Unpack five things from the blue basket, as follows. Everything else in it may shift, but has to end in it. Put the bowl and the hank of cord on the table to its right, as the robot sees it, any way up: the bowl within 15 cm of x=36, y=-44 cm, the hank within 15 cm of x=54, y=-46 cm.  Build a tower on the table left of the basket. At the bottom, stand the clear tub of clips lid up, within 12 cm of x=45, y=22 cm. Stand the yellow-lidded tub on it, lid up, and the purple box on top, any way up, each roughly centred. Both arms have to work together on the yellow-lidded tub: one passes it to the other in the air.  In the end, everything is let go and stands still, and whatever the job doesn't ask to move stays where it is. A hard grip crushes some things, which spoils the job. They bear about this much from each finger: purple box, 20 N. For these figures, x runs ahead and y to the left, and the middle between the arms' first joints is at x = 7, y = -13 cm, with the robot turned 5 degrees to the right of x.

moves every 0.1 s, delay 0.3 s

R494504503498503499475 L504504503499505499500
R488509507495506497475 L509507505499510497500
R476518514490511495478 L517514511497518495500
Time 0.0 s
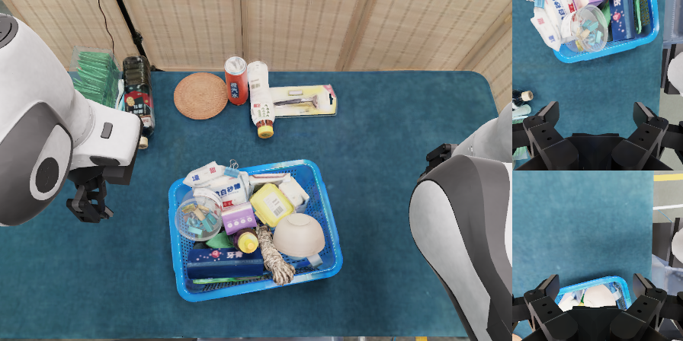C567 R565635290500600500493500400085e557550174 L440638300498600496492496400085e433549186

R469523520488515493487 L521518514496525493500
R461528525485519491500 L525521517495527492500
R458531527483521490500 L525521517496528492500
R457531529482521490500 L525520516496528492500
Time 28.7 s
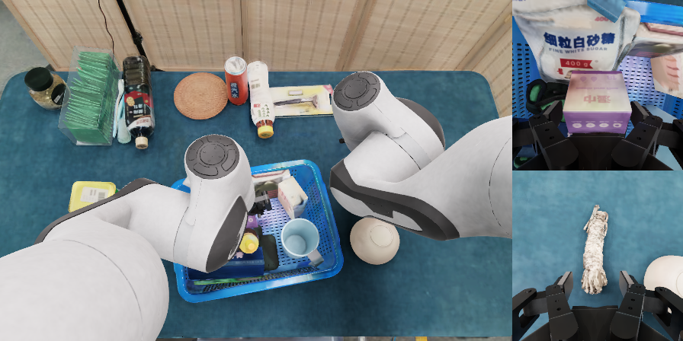C567 R570680330539592505512500401055e561548240 L490687298506600501596494526077e450543223

hold
L500492499
L500484499
L501472500
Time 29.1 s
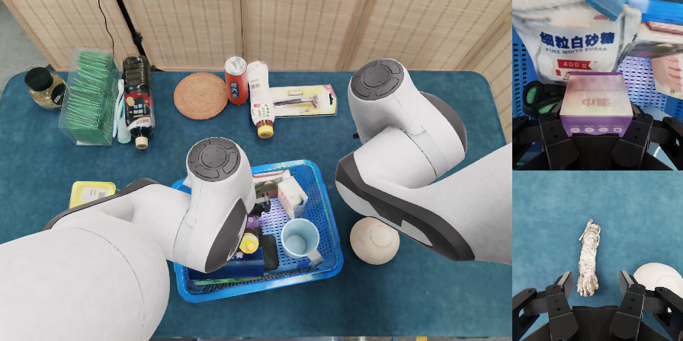C567 R571674328538592505512500401055e560545232 L490687299506600502596494526064e450543223

L502468499
L501475499
L501483499
L500494499
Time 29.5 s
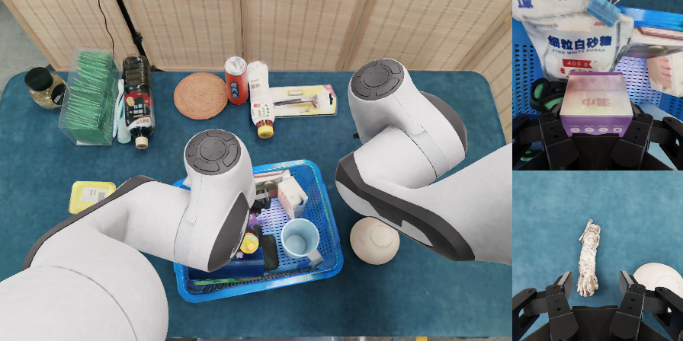C567 R571674328538592505512500401055e560545232 L490678299505600502596495526064e451544215

L501497500
hold
hold
L497491500498500499500
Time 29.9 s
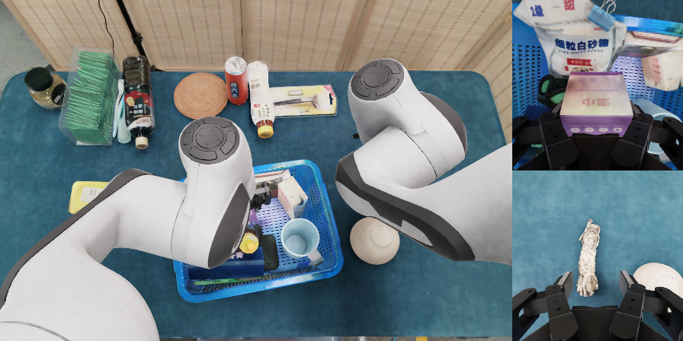C567 R571674328538592505512500401055e560545232 L490674299505600502596495526064e451544208

L493483500497500499500
L484467502495500499500
L480459501493500499500
L468462503492501498500
L460471505492501498500
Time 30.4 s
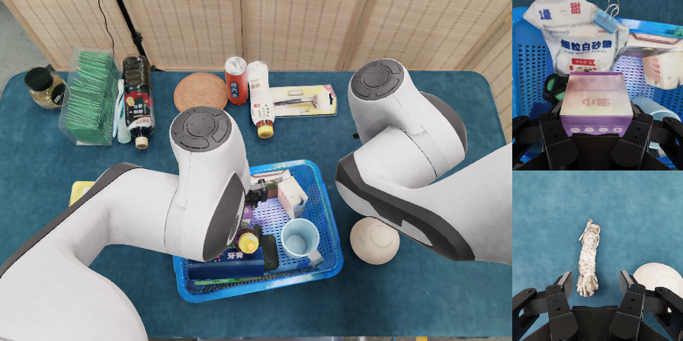C567 R571674328538592505512500401055e560545232 L487667299506600498596495527064e450545204

L449487506491500498500
L444494506491500499500
L441498508491501499500
L441499508491501499500
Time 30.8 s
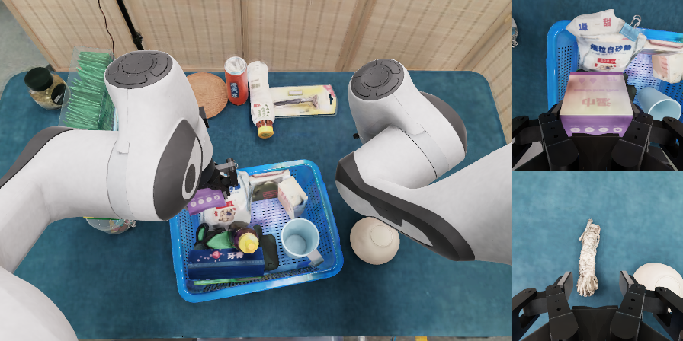C567 R571674328538592505512500401055e560545232 L470655300508599486596496527064e448545201

L441499508491500498500
L441499508491501498500
L441500508491501499500
L442500508491501499500
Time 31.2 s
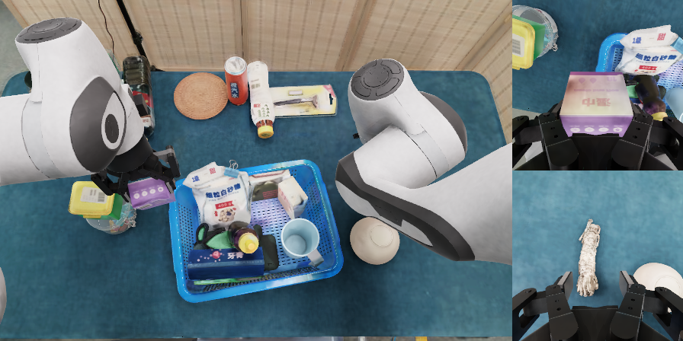C567 R571674328538592505512500401055e560545232 L445654302510596473596497528064e445543211

L452505507492501499500
L460510506493500499500
L475512505496500499500
L484509503497500499500
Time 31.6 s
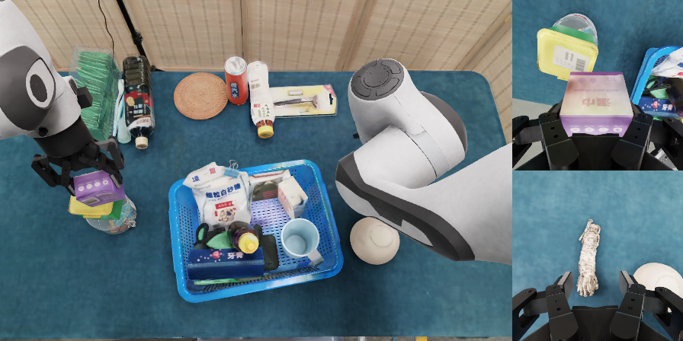C567 R571674328538592505512500401055e560545232 L419656305512591461596499528064e438542226

L493503501
L498500501
hold
hold
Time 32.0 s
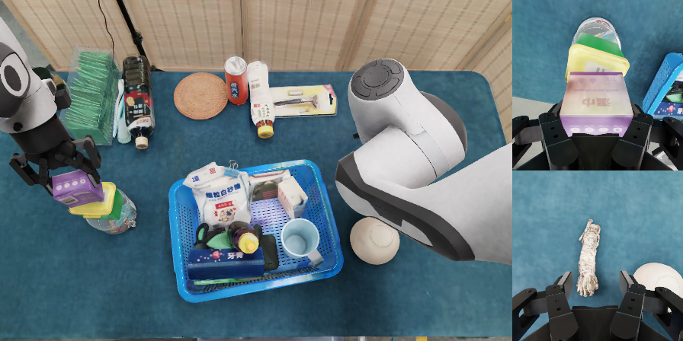C567 R571674328538592505512500401055e560545232 L413659306513590458596499528064e433543233

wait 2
L500505500
L500510500
L500514500
L499514501501500500500
L499507501
L499502500
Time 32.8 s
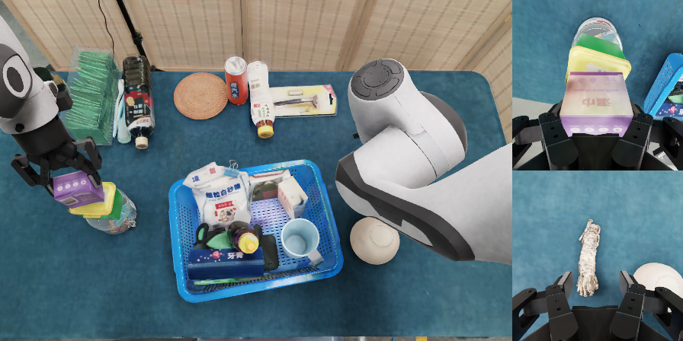C567 R571674328538592505512500401055e560545232 L413662306513589457596499528064e433543234

L500500500501500500521
L500500500501500500521
L500500500500500500518
L500500499500500500509
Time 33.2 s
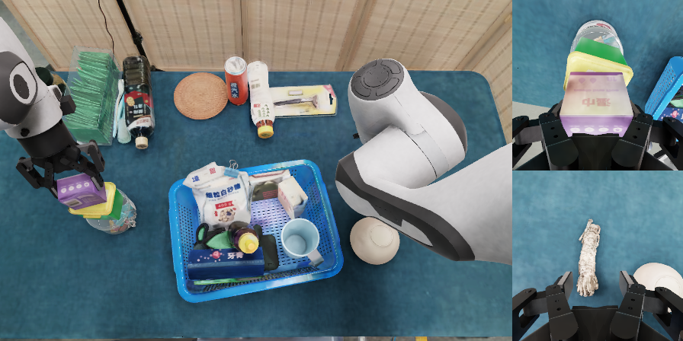C567 R571674328538592505512500401055e560545232 L413664306513590458596499528071e432544235

hold
hold
hold
L499492504
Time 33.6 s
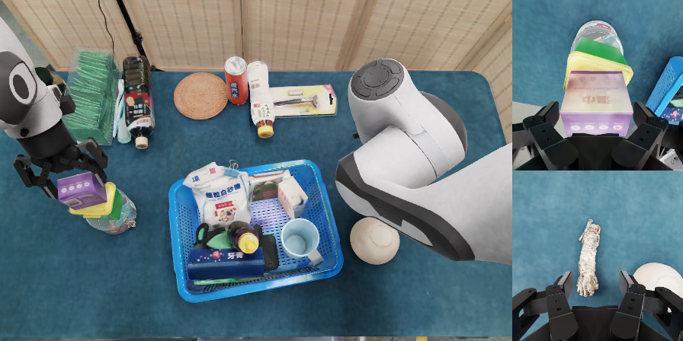C567 R571674328538592505512500401055e560545232 L413664306513590458596499528085e432543235

L498484508
L495468511
L493459510
L490458502
L489462494
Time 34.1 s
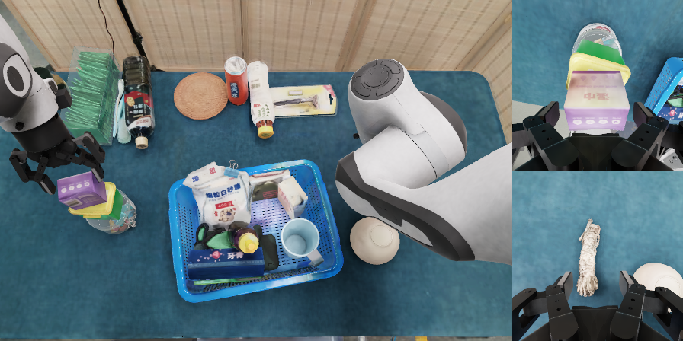C567 R571674328538592505512500401055e560545232 L412657309513590458596499527085e433543233

L492475491
L495482494
L498493498
L498498500
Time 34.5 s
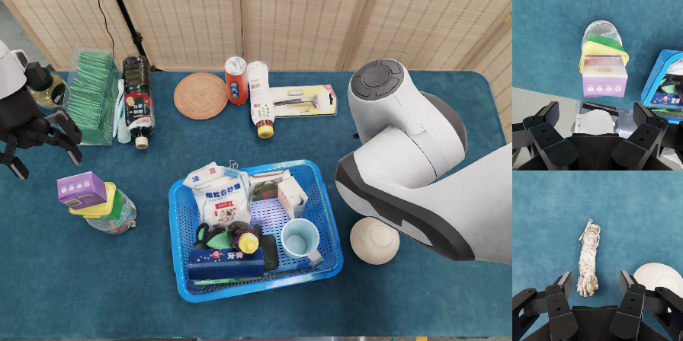C567 R571674328538592505512500401055e560545232 L408641308513590459596499528085e434543229

hold
hold
hold
hold
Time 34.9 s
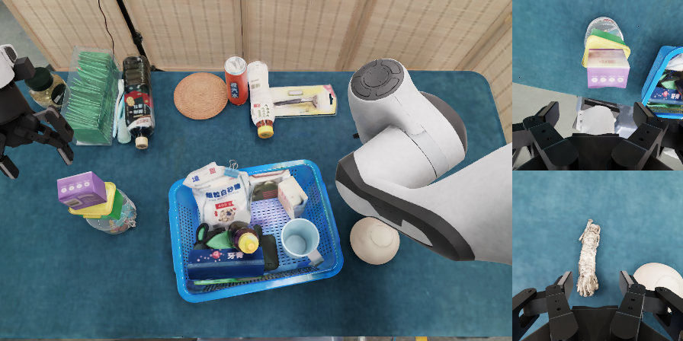C567 R571674328538592505512500401055e560545232 L407640308513590458596499528085e435542228

hold
hold
hold
hold
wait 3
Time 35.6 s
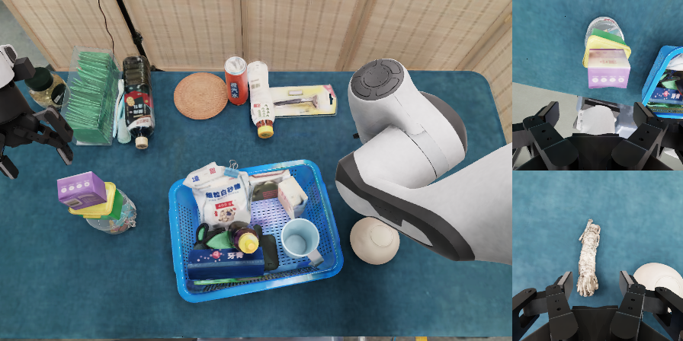C567 R571674328538592505512500401055e560545232 L407640308513590458596499527085e435542228

hold
hold
hold
hold
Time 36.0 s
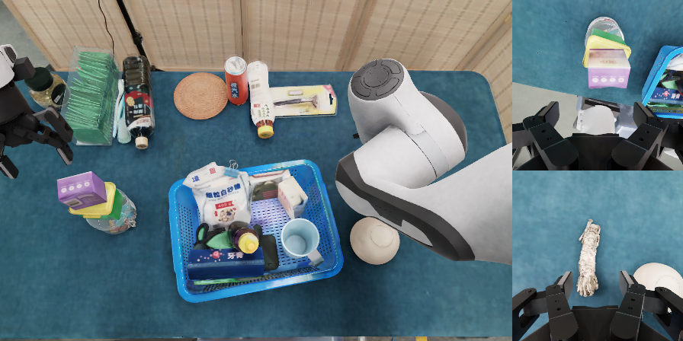C567 R571674328538592505512500401055e560545232 L407640308513590458596499527085e435542228

hold
hold
hold
